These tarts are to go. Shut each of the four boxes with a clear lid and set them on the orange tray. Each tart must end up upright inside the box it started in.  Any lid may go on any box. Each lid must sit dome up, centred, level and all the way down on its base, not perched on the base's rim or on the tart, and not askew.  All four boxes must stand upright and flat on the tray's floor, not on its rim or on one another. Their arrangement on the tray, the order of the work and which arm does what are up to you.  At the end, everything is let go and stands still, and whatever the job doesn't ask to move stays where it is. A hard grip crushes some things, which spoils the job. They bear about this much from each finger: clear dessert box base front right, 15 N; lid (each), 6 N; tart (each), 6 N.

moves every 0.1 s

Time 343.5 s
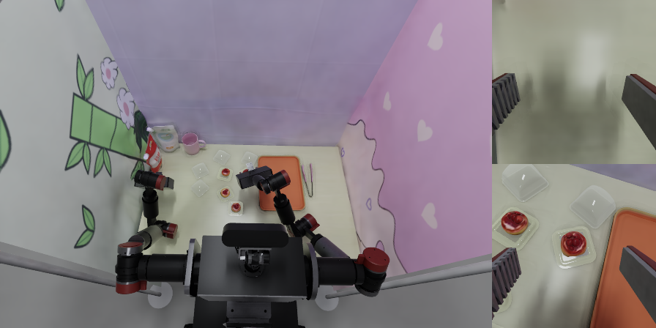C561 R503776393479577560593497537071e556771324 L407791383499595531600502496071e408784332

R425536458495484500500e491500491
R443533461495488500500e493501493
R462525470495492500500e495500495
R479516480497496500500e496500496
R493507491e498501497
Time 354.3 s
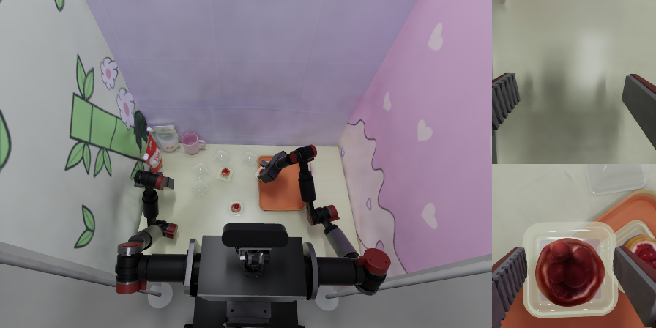C561 R528789401463590522550499586060e579769339 L407791383499595531600502496071e408784332

R548499491500475501500
R549500492499475500500
R548499493500475499500
R542501493500478500500
R540503493500480500500
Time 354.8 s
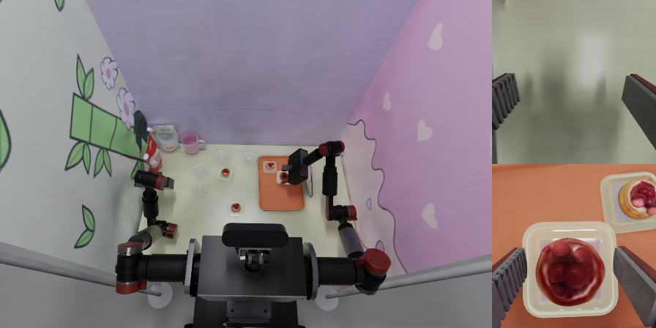C561 R552790395458590503506499600060e597770343 L407791383499595531600502496071e408784332

R524518496500488500500
R510532499499496500500
R503526499
R501516499
R500508500e496505496
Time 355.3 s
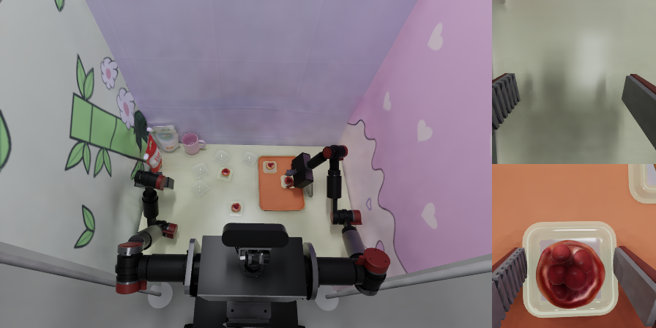C561 R556800395457590500498500600060e602774340 L407791383499595531600502496071e408784332

Re495502498
hold
hold
hold
R500500500500500500511
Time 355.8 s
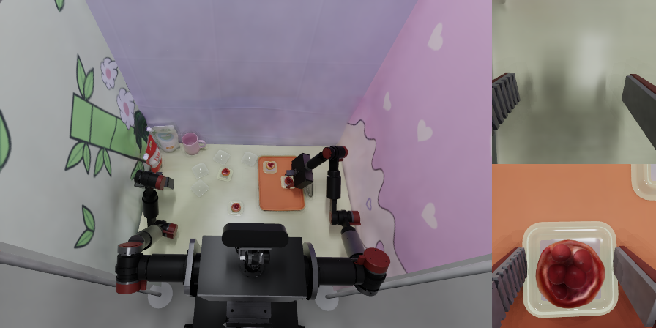C561 R556800395457590500498500600063e601774340 L407791383499595531600502496071e408784332

R500500500500500500511
R500488500500500500505
R500476500
R493467505501501501500
R487463509501503503500
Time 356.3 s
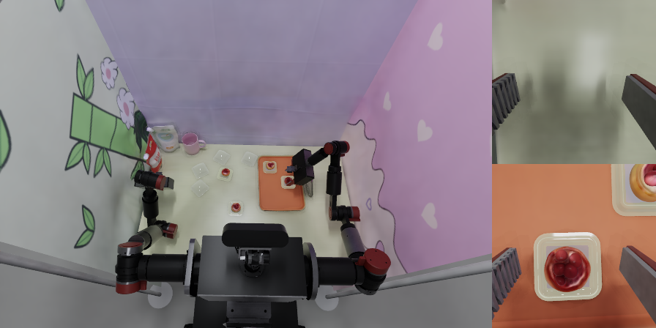C561 R555790396456590500500499600070e599769343 L407791383499595531600502496071e408784332

R468476522501508507500
R452492533500512510500
R446499535501513510500
R446499536502514511500
R445499536502514511500
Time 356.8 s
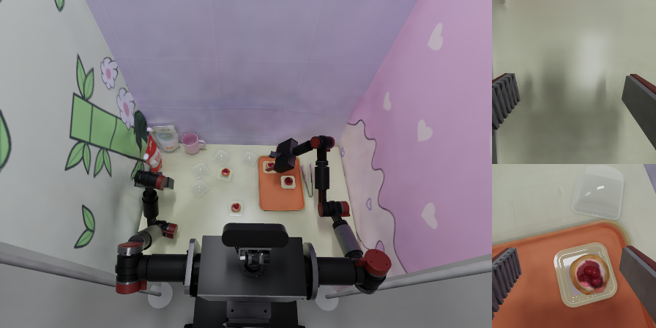C561 R530786414442580514523499597070e587764346 L407791383499595531600502496071e408784332

R446500536503513510500
R451501534504512510500
R455503531503511509500
R473512518502507505500e483499494
R490520506501503502500e491506492
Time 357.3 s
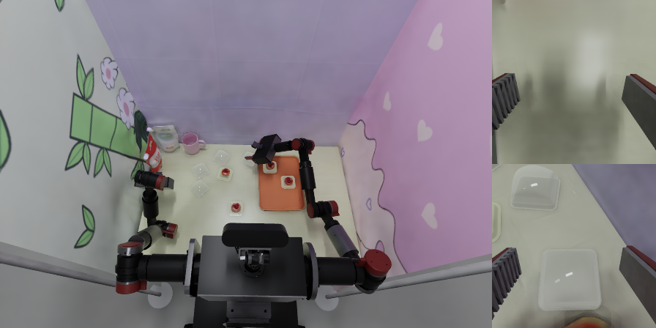C561 R509788429435570530540499591070e576762344 L407791383499595531600502496071e408784332

R497514501
R499504500
hold
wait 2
R500507501
R499514500
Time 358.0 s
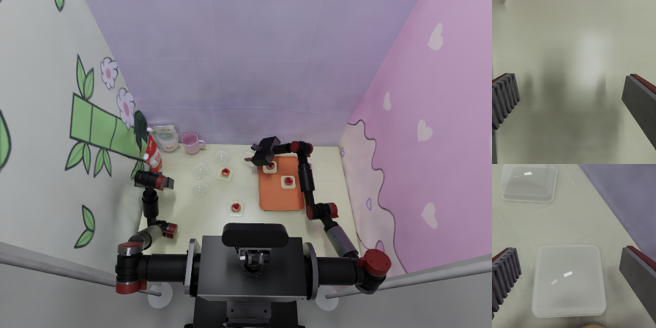C561 R509793429435570530541499591070e576764342 L407791383499595531600502496071e408784332

R499516500
R500517500
R500510500
R500502500
hold
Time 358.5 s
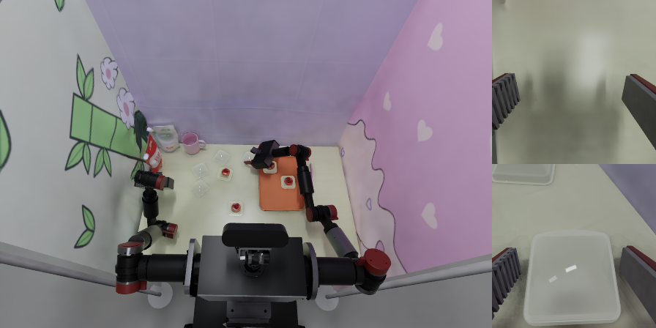C561 R508799429435570530541499591070e576766341 L407791383499595531600502496071e408784332

hold
R500500500500499500489
R500500500500499500489
R500500500500500500494
hold
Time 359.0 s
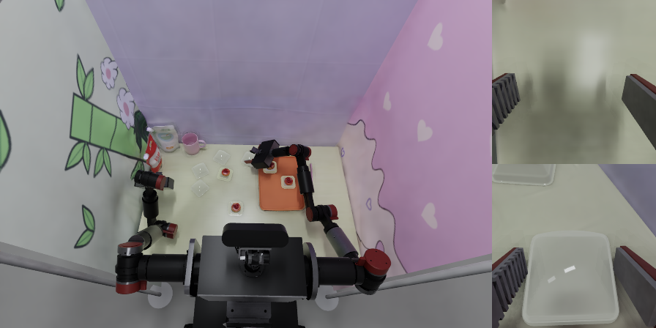C561 R508799429435570529540499591061e576765342 L407791383499595531600502496071e408784332

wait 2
R498487501
R497473501
R498466501
R498464501
R499479501
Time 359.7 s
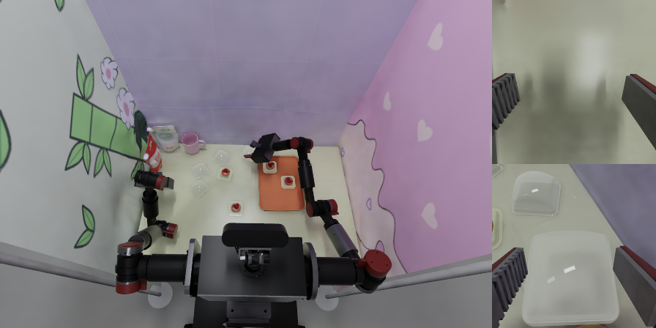C561 R508785430435570530540499591061e575760344 L407791383499595531600502496071e408784332

R500494500
hold
hold
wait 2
R505500498500506500500
R510500496500512500500
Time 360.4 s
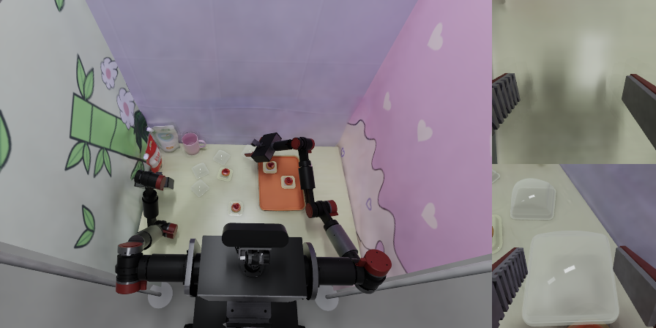C561 R509783429437570534547499588061e574763342 L407791383499595531600502496071e408784332

R519500492500522500500
R528499489500531500500
R530500486500534500500
R531500486500534499500
R531500486500534499500
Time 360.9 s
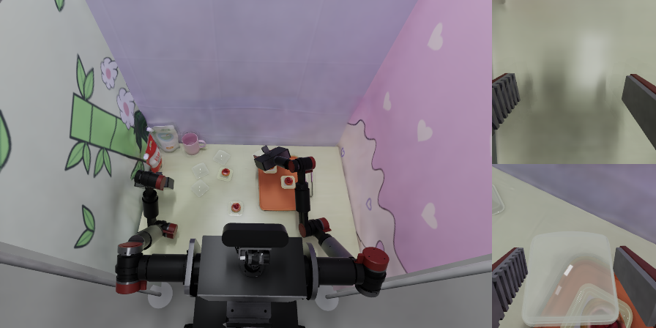C561 R525783423467570563589500547061e568776327 L407791383499595531600502496071e408784332

R532500486500535499500
R528501486501531500500
R525504488501527500500
R515514493500516499500
R504521497500506499500
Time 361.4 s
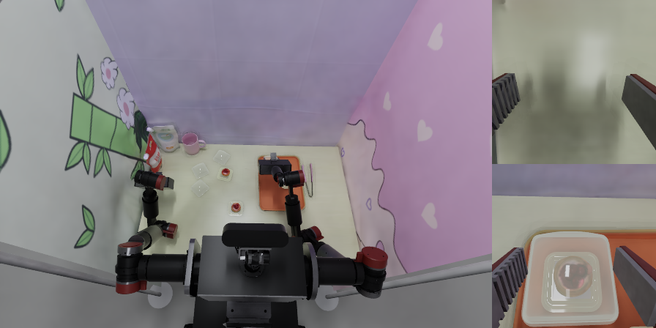C561 R536787417498570572600500503061e561780317 L407791383499595531600502496071e408784332

R501515499
R500504500
hold
hold
R501503501
R501506501500499500500
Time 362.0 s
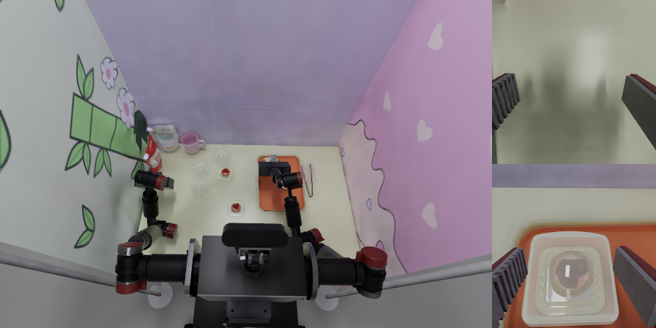C561 R537790417499570571600500501061e562781315 L407791383499595531600502496071e408784332

R500512501
R500516501
R500513501
R500510500
R500505500
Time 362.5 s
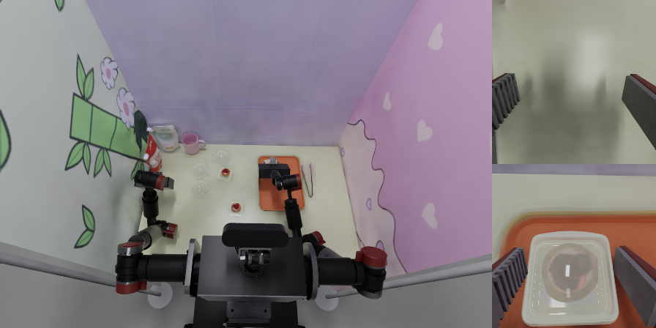C561 R537796418499570571600500502061e564783313 L407791383499595531600502496071e408784332

hold
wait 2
R499501500
R499502500
R500502500500500500510
R500501500500500500510
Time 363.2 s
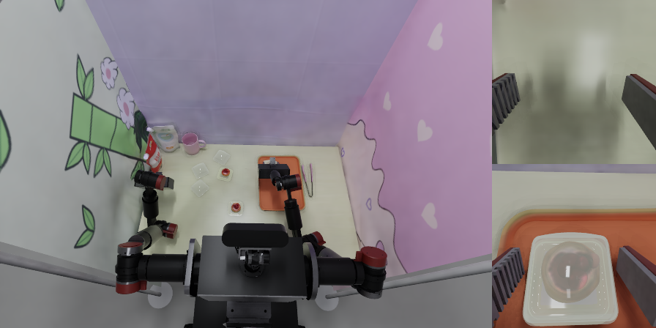C561 R537797418499570572600500502068e564783313 L407791383499595531600502496071e408784332

R500489500500500500505
R500477499
R516468495499500500500
R533466490497500500500
R549476484495502500500
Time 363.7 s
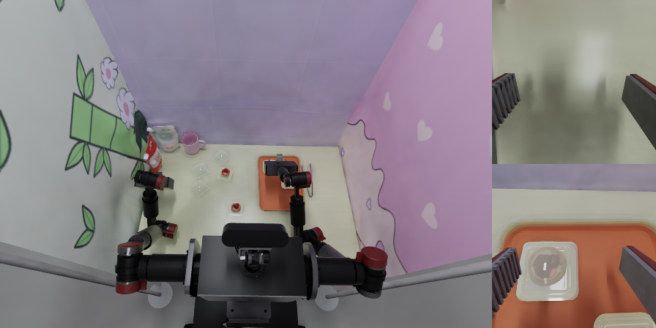C561 R546784414499572569600500502070e565781318 L407791383499595531600502496071e408784332

R560486480495502500500
R563490480495502500500
R565492480494503500500
R564491481494502501500e534500521
R562491481495502501500e537498522
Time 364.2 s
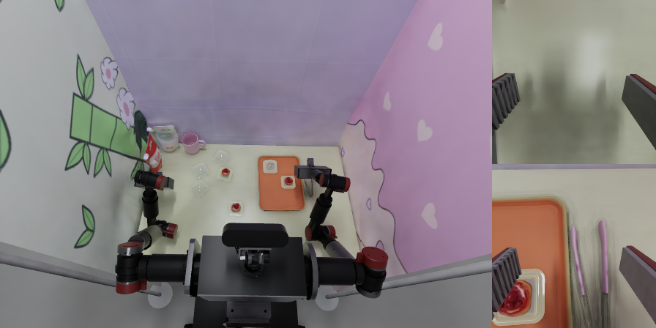C561 R580779402501580560600500498070e577782326 L407791383499595531600502496071e408784332

R547493486496502499500
R530496490497501500500
R514498496
R503499500
hold
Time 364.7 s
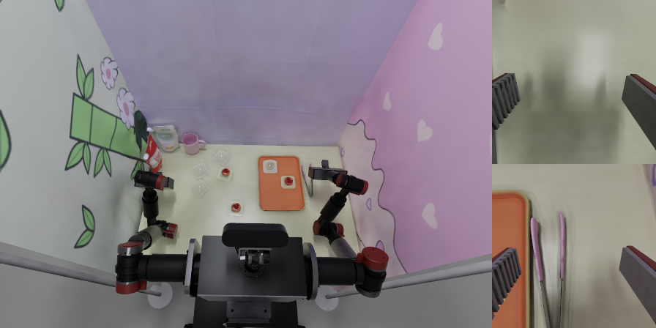C561 R592777399502581558600500496070e585781330 L407791383499595531600502496071e409784332

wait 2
L504499504e500499502
L517496515502502500500e502495506
L534492528503505499500e505491512
L550490535504507498500e507487517
L564490537505507499500e509484519
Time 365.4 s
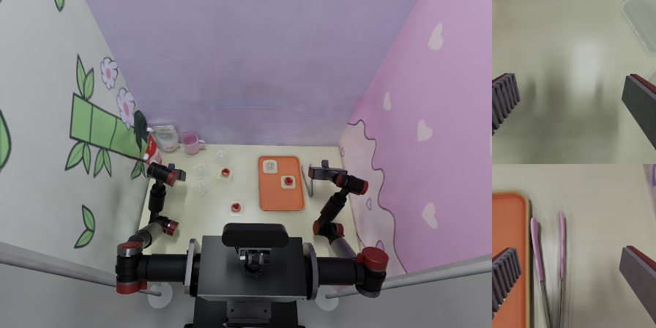C561 R592777399502581558600500496070e585781330 L425788396503593536599501490071e411779337

L574491535504507499500e511481522
L580494528503508499500e512478523
L579498520503507499500e512477521
L572502512502505500500e512478519
L562506506502504501500e511479516
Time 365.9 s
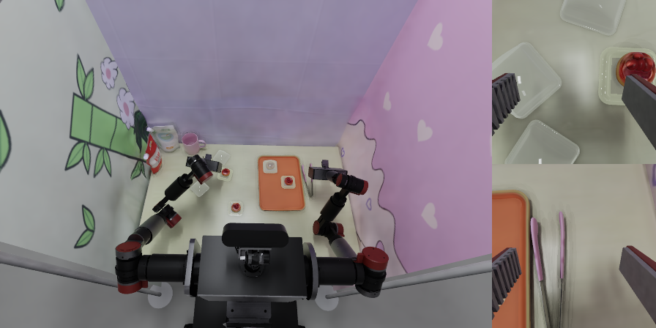C561 R592777399502581558600500496070e585781330 L462787407508592539598500480071e417769347

L550508503502503501500e510482513
L535508501e508486509
L519505500e505491506
L506501500e502496502
L501500500
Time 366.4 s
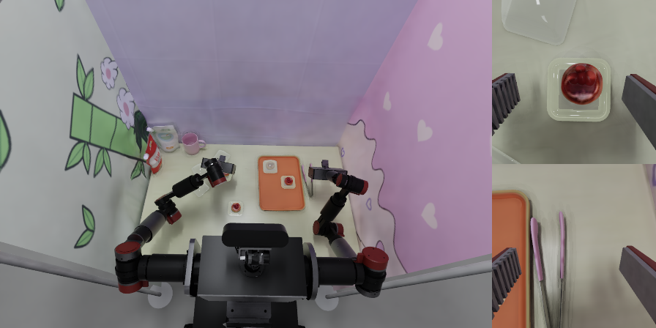C561 R592777399502581558600500496070e585781330 L478790407509591541597501477071e420764351

hold
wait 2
L504505500500501501500
L508509501
L506518501
L502525500
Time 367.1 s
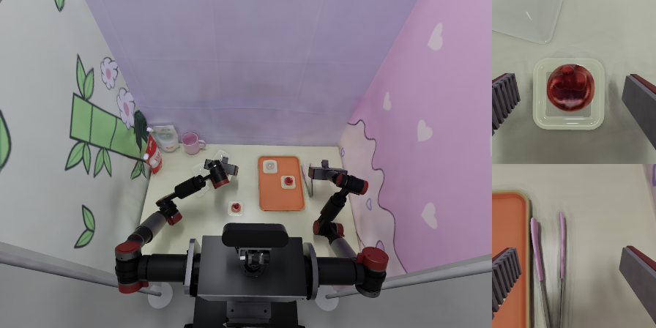C561 R592777399502581558600500496070e585781330 L481795407509591541597501476071e421765350

L500523499e504519487
L500517500e507517487
L501509499
hold
hold
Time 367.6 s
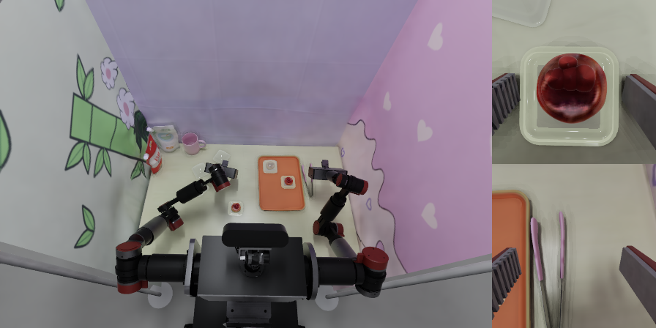C561 R592777399502581558600500496070e585781330 L480802407508591540597502476071e421770346

hold
L500500500500501500486
L500500500500501500486
L500500500500500500493
hold
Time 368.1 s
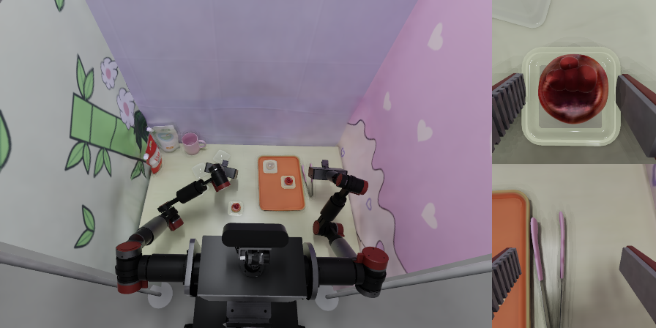C561 R592777399502581558600500496070e585781330 L480801407508591541597502475060e422770347

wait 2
L500488500500500500507
L500476500
L500472501
L500472501
L500483500e508494503
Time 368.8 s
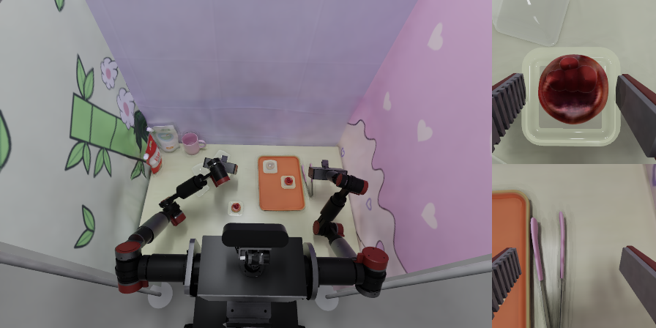C561 R592777399502581558600500496070e585781330 L480790408508591541597502476060e424765350

L500496500e505501499
hold
hold
hold
L507500499500504500500
L514500497500509500500
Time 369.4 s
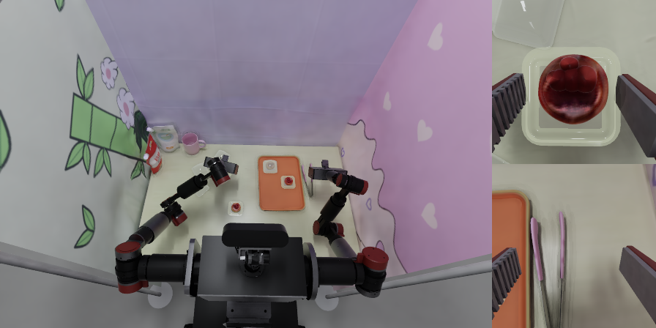C561 R592777399502581558600500496070e585781330 L482789407510591540596502471060e426765350

L526499495500517500500
L537499493500524500500
L541498491500526500500
L542498490500527500500
L542499491500527499500e516491501
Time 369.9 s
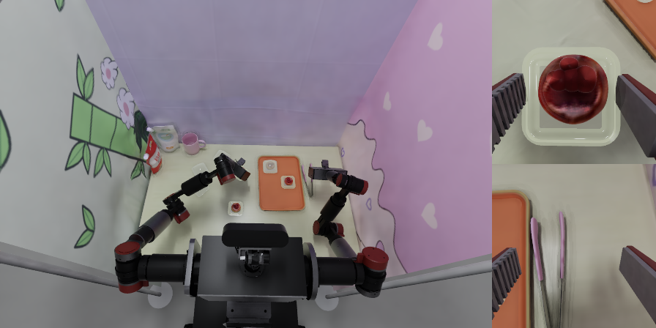C561 R592777399502581558600500496070e585781330 L502789403527591531572502431060e430760352

L543498491500528499500e519490501
L542498491500527500500
L542498491500527500500
L542498491500527500500
L543497490500527499500
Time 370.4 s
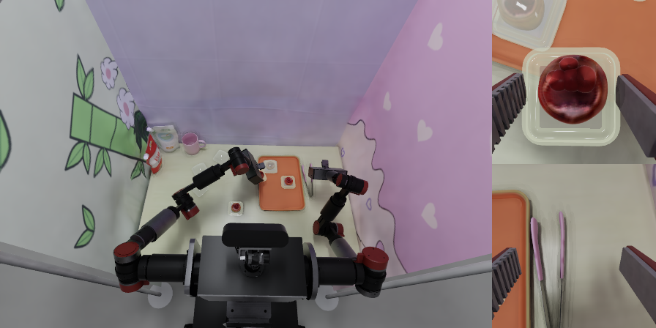C561 R592777399502581558600500496070e585781330 L522789398538591515532502405060e440752353

L539499491500524499500
L535502492500522500500
L520517495499513500500
L509529498500504500500
L503525500
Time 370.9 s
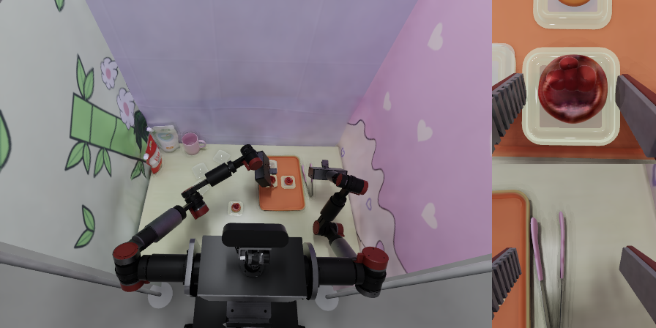C561 R592777399502581558600500496070e585781330 L537797394541591501501501400060e451743352

L501515499
L500507499
L500502500
hold
hold
hold
